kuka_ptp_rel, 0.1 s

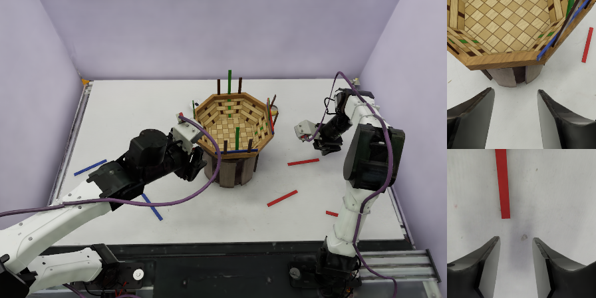R joints -12 121 96 -70 -19 -110, 398 -361 61, 1 33 -95, 99 14 6, 32. L joints -46 63 54 -15 0 0, 251 46 251, 64 -65 -41, -72 -70 -1, 44. Camera -169 -10 927, 55 -1 -84, -1 -100 1

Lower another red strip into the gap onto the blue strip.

R: PTP_REL {A1 0.05, A2 0.15, A3 0.01, A4 0.03, A5 0.04, A6 0.10}
R: GRIP(32.1)
L: PTP_REL {A1 0.05, A2 0.00, A3 -0.03, A4 -0.03, A5 0.06, A6 0.03}
L: GRIP(44.3)
